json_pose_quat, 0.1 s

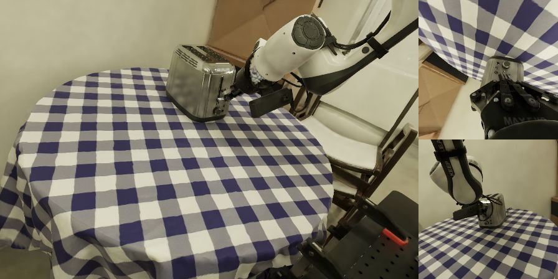R 662 -126 106, 62 -18 -76, 3 98 -21, 0. Camera 177 417 426, 57 -60 -56, -60 -77 22
{"arm": {"position": [0.662, -0.126, 0.106], "rotation": [0.327, -0.021, 0.939, -0.105], "gripper": 0.000}}

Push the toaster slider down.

{"arm": {"position": [0.674, -0.124, 0.083], "rotation": [0.329, -0.012, 0.939, -0.096]}}
